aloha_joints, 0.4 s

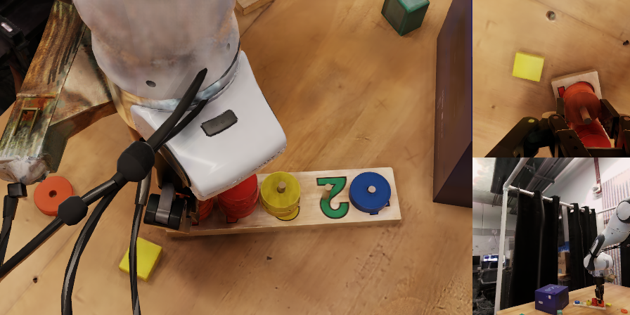R joints 1 20 -15 -118 6 138 -47, 578 -136 45, 1 0 -100, -49 87 -1, 36. Camera 768 -289 581, -30 34 -89, 75 67 0
[0.023, 0.349, -0.263, -2.063, 0.112, 2.409, -0.824, 0.43]

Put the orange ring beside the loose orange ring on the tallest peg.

[0.024, 0.345, -0.262, -2.069, 0.116, 2.406, -0.826, 0.00]
